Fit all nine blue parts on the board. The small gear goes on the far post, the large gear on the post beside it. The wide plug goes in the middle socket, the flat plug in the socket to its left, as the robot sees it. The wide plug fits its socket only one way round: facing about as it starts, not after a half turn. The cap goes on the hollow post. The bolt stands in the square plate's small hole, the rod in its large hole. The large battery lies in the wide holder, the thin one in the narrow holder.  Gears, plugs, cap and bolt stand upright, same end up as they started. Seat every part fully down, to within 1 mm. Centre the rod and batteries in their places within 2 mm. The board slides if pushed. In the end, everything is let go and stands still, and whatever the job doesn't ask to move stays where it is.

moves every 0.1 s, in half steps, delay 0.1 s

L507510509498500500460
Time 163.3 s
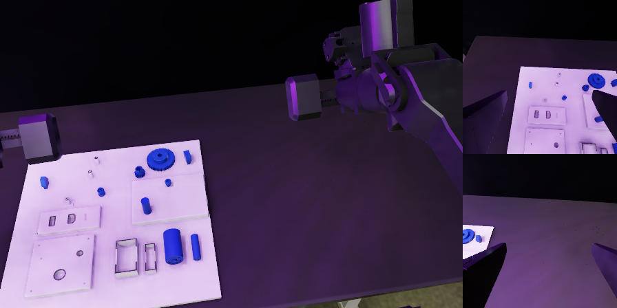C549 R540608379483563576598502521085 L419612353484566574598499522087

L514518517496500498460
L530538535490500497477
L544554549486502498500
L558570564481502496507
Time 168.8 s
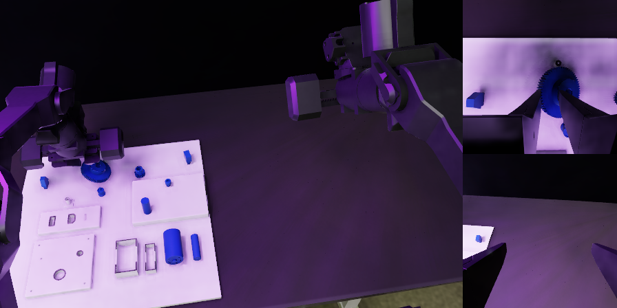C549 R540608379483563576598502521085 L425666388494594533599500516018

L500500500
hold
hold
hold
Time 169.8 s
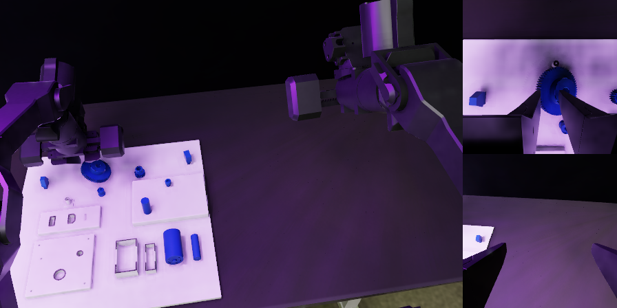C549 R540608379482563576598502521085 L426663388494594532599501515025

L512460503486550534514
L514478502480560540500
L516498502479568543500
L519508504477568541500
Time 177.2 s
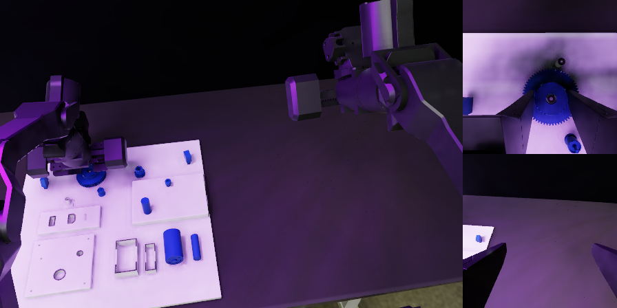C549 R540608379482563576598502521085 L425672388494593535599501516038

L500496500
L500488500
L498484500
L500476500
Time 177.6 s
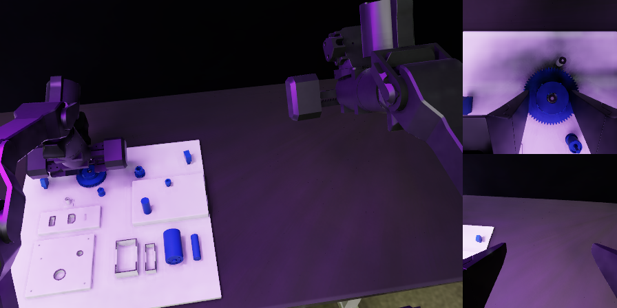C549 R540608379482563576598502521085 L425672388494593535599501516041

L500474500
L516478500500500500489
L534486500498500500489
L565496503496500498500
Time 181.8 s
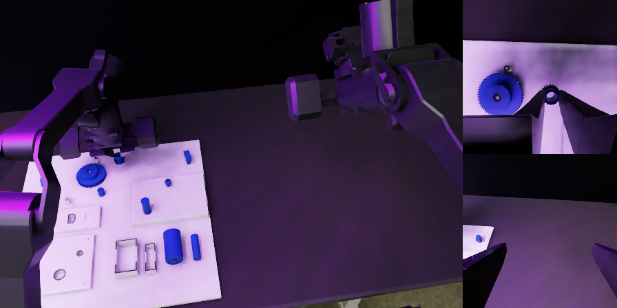C549 R540608379482563576598502521085 L439665394493596528598501520011

L434500524500496500490
L454500517500498500490
L479498508
L494498503
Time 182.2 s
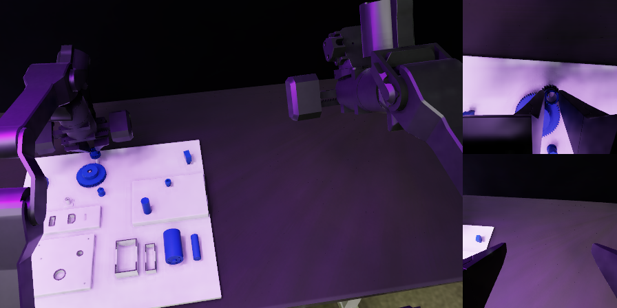C549 R540608379482563576598502521085 L427666398493596527597501523011

hold
hold
hold
L502496502
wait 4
L500506500
L502510500
L500510500
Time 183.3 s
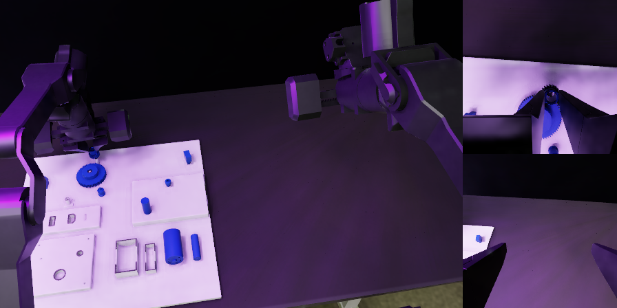C549 R540608379482563576598502521085 L427666398493596528597501523011

L502510500
L498514500
L500518500
L498516502
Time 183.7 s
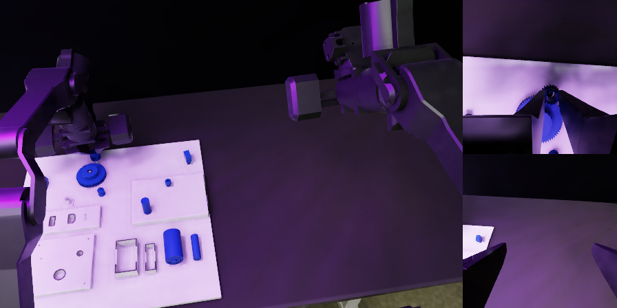C549 R540608379482563576598502521085 L427668398493596528597501523011

L500516500
L500518500
L500520500
L500510502
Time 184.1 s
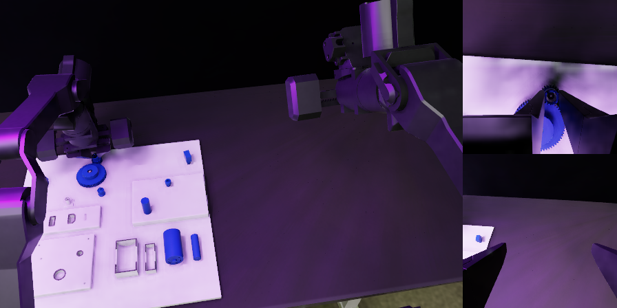C549 R540608379482563576598502521085 L427671398493596528597501523011

hold
hold
hold
L500500500500500500515
L500500498500500502515
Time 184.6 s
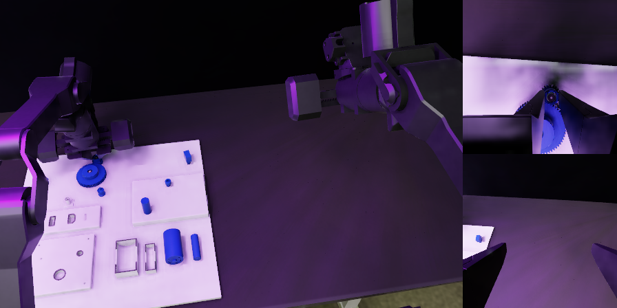C549 R540608379482563576598502521085 L427672398493596528597501523012

L500500498500500500513
L500498500
L498488500
L498484498
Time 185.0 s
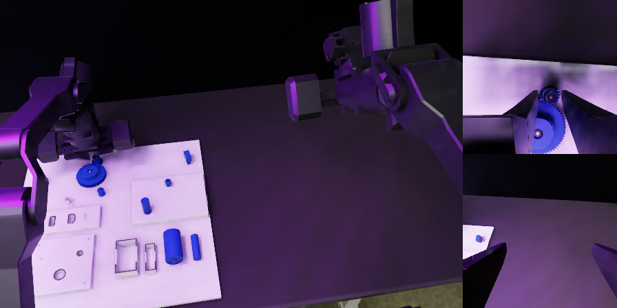C549 R540608379482563576598502521085 L427672398493596528597501523024

L500476498
L502468500
L487474489496502500500
L469484479492504501500
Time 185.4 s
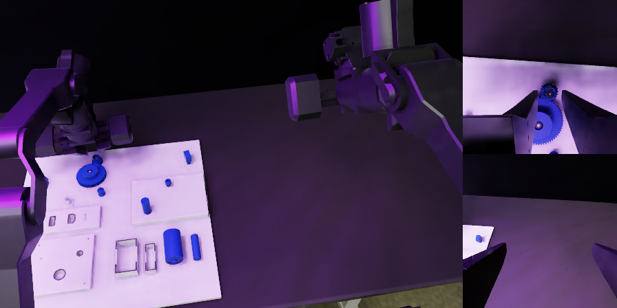C549 R540608379482563576598502521085 L426667398493596527597501523024

L443498462486508500500
L426504450484510498500
L419504445482512498500
L419504445480512498500
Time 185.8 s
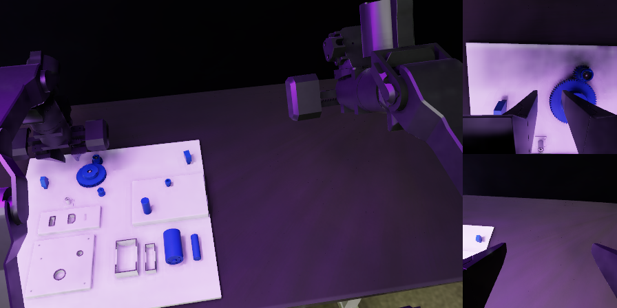C549 R540608379482563576598502521085 L415667390495598518598502518024

L439502459484510498500
L456502469490506499500
L480502486496504500500
L496500496
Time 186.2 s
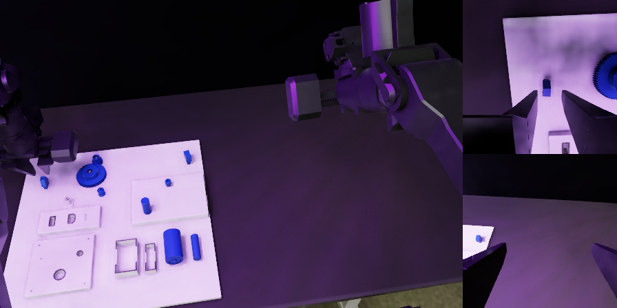C549 R540608379482563576598502521085 L403667382498600509599501512024

hold
hold
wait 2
L502506500500502500500
L500514500498504500500
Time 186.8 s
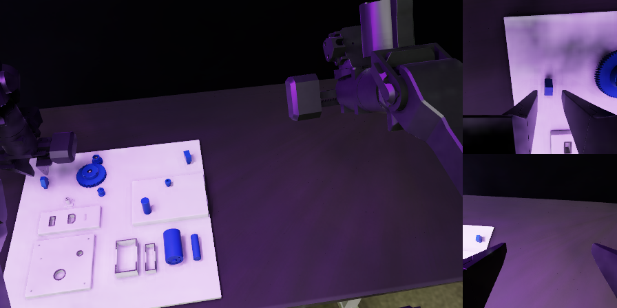C549 R540608379482563576598502521085 L403667382498600509599501511024

L500522500
L500524500
L500522500
L500516500
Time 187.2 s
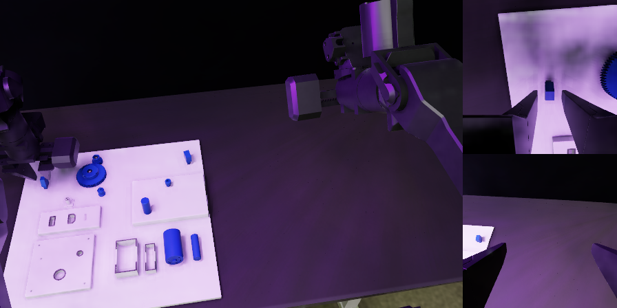C549 R540608379482563576598502521085 L403671382498600509600501509024

L500506500500500500476
L500504498500502500476
L500502500500500500489
L500502500500500500494
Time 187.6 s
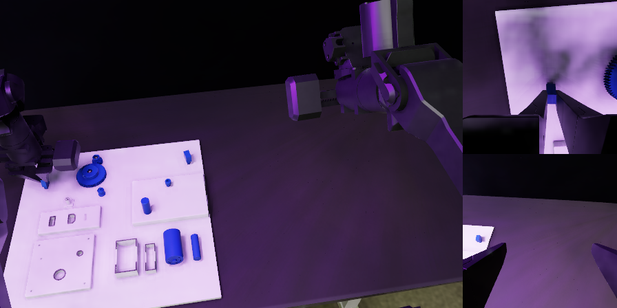C549 R540608379482563576598502521085 L403672382498600509600502509006

L500500500500500500494
L500500498500500500494
hold
hold
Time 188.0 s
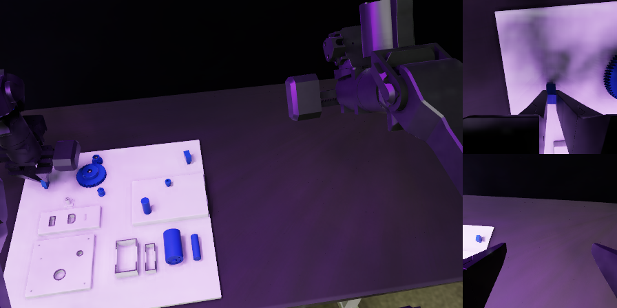C549 R540608379482563576598502521085 L403672382498600509600502509006

hold
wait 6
L500488500
L500474500
L500466500
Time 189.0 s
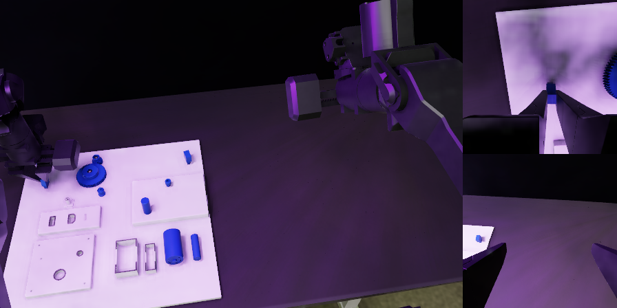C549 R540608379482563576598502521085 L403671382498600509600502509006

L502468498
L506480485
L511496471500498500494
L522508445500494498494
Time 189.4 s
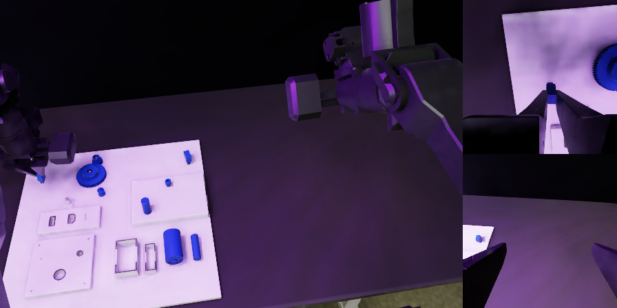C549 R540608379482563576598502521085 L404666380498600509600502509006

L530510428500492500494
L535510421500492500494
L535512421500494500494
L525510437
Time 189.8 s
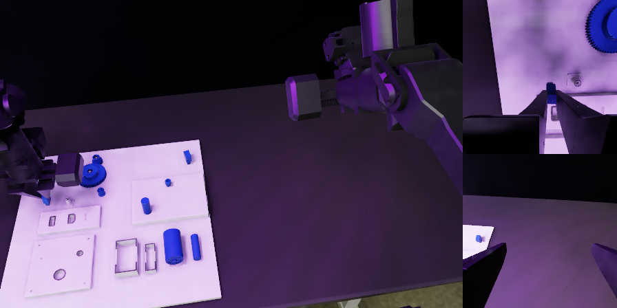C549 R540608379482563576598502521085 L410668366498600509599501513006

L517506456500496500494
L508502479
L501500494
hold
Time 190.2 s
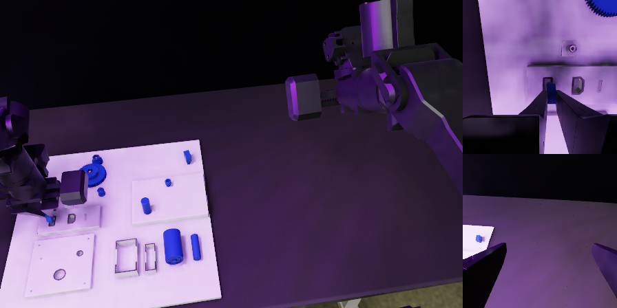C549 R540608379482563576598502521085 L414669358498600508599501516006

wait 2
L500504500
L500506502
L498508502
L498512500
L498512500
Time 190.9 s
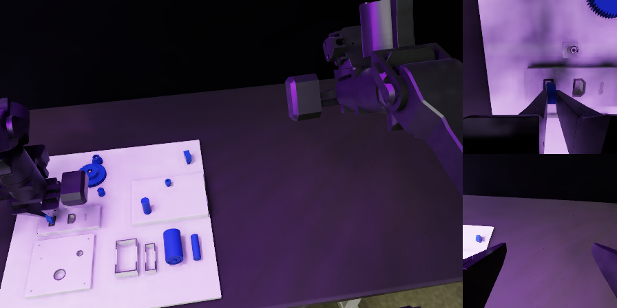C549 R540608379482563576598502521085 L413670358497600509599501516006

L500514500
L500514502
L500512502
L500508500
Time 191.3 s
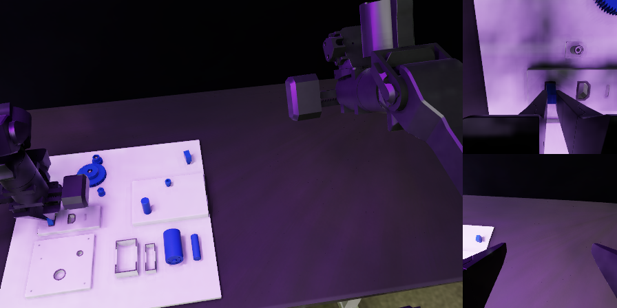C549 R540608379482563576598502521085 L413672358497600509599501516006

hold
hold
hold
L500500500500500500514
L500500500500500500513
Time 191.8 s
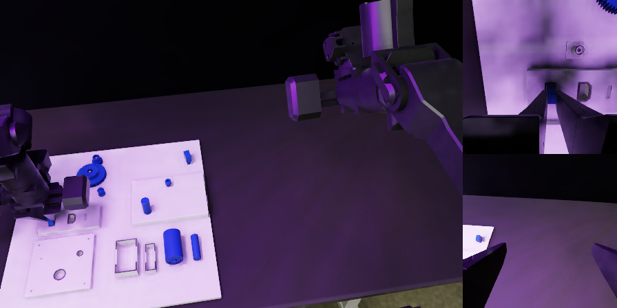C549 R540608379482563576598502521085 L413673358497600509599501516007

L500500500500500500512
L500496500
L500484500
L500474498
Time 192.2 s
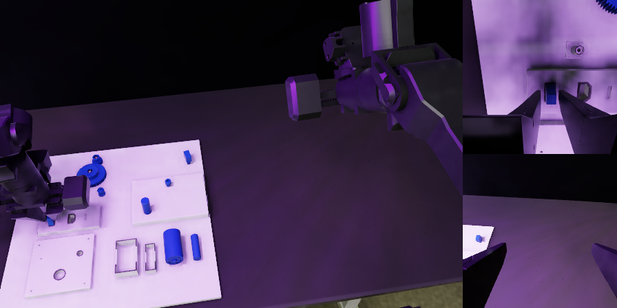C549 R540608379482563576598502521085 L413672358497600509599501516018

L500470500
L500470500
L513482511500500500510
L527492521500500500510
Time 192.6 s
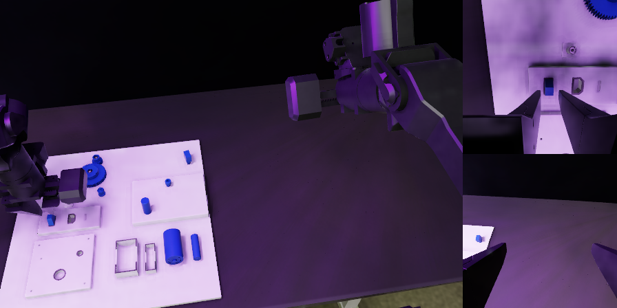C549 R540608379482563576598502521085 L413667358497600509599501516021

L551498542
L565502555
L571502560502500498500
L571502560
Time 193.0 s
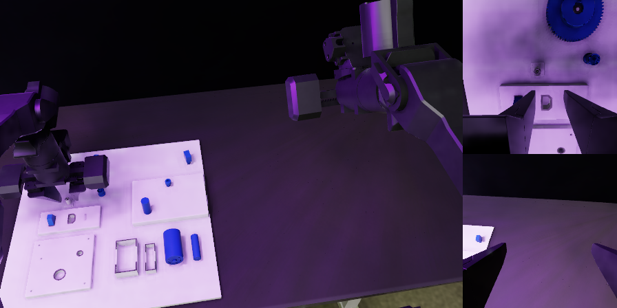C549 R540608379482563576598502521085 L424667367497600509599502515028

L554502548
L540502534
L518500516
L507500505
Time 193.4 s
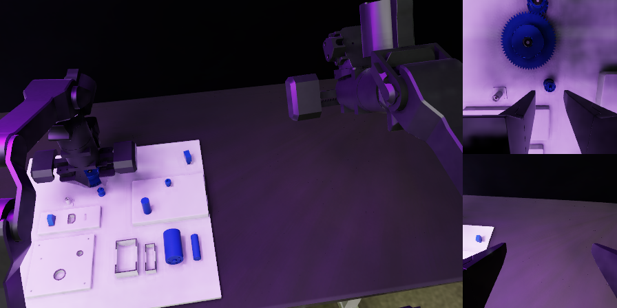C549 R540608379482563576598502521085 L434668376498600509599501515028

hold
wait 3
L500508500
L498514500
L498526500
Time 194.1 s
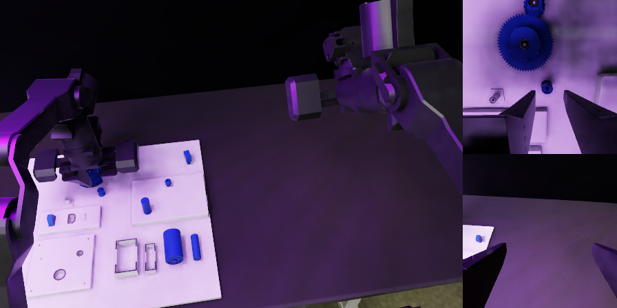C549 R540608379482563576598502521085 L434669376497600509599501515028

L498534500
L498528502
L500518500
L500508500500500500477
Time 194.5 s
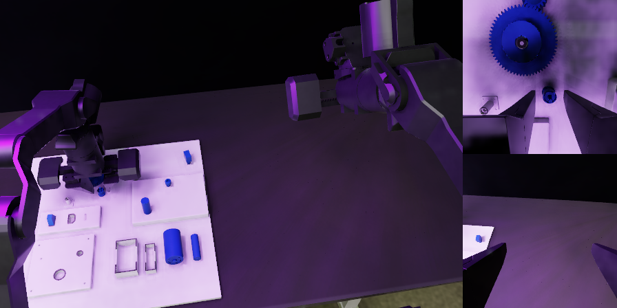C549 R540608379482563576598502521085 L434674376497600509599501516028

L500504500500500500477
L500500500500500500492
hold
hold
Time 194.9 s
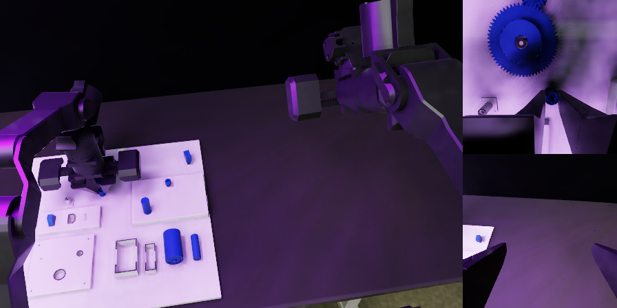C549 R540608379482563576598502521085 L434675376497600509599501516010

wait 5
L500488500
L500476498
L500464500
L500460500
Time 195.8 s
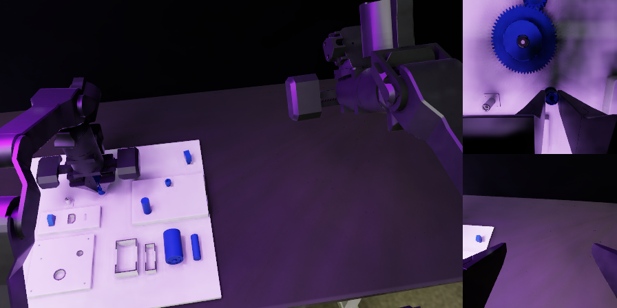C549 R540608379482563576598502521085 L434672376497600508599501516010

L483474494
L466490488
L441502481
L429504474
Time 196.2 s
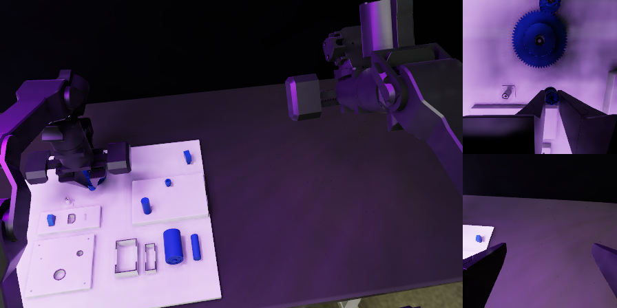C549 R540608379482563576598502521085 L429668374497600508599501516010

L437502477
L452502483
L477500493
L494500497
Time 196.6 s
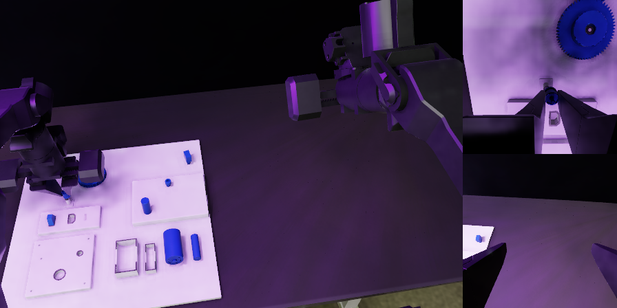C549 R540608379482563576598502521085 L418669370498600509599501517010

hold
hold
hold
hold
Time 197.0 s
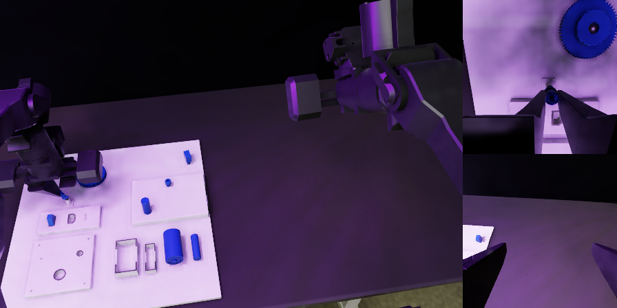C549 R540608379482563576598502521085 L418669370498600509599501516010

L500504500
L500508500
L500510502
L500510500
L500514500
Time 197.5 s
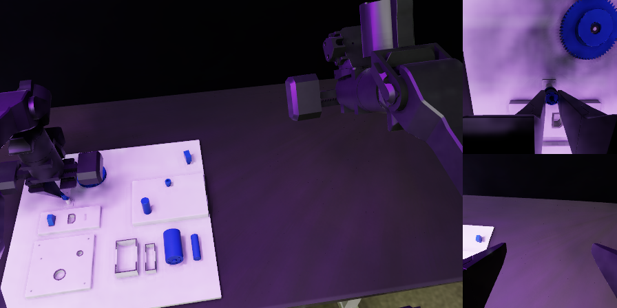C549 R540608379482563576598502521085 L418670370498600509599501516010

L500518500
L500512502
hold
hold
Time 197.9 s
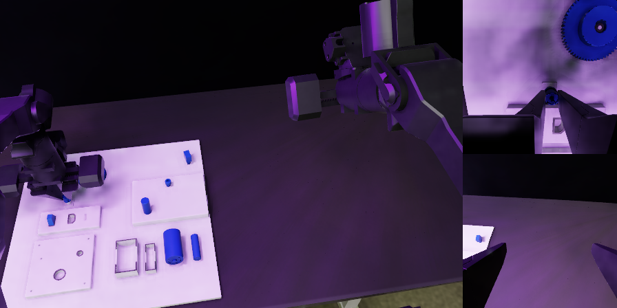C549 R540608379482563576598502521085 L418672370498600509599501516010

hold
L500502500498500502514
L498498500500500502514
L500498500500500500510
L500496498
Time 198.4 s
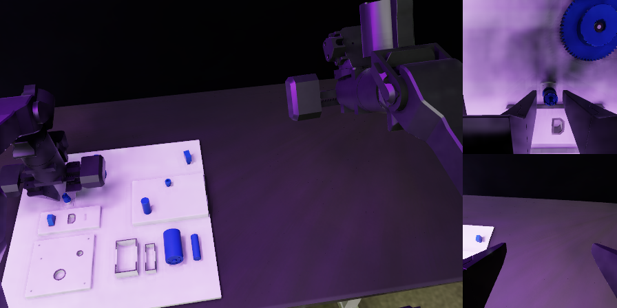C549 R540608379482563576598502521085 L418672370497600509599501516024

L500482500
L500468500
L500460500
L500460498
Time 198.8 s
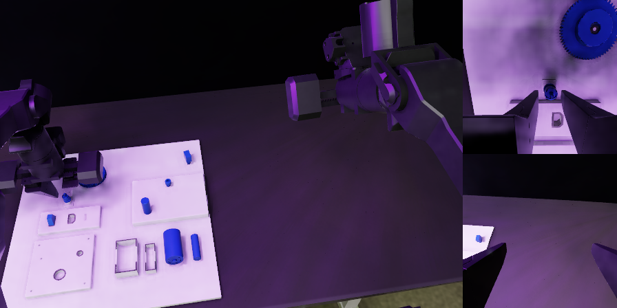C549 R540608379482563576598502521085 L418668370498600509599501516023

L510476503
L521492510504498502500
L545498521508496503500
L561498527510494501500
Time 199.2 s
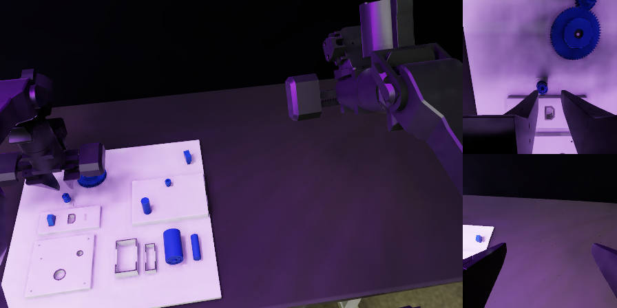C549 R540608379482563576598502521085 L421665371497599510599501516023

L579496537512492503500
L592496544516492502500
L602498549517490504500
L607500552519490504500
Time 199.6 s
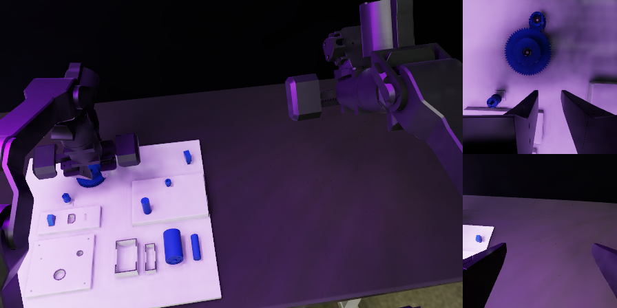C549 R540608379482563576598502521085 L437664379494598519598502522023

L611500552519490504500
L611500552518490502500
L604498548518490502500
L598498545516490502500
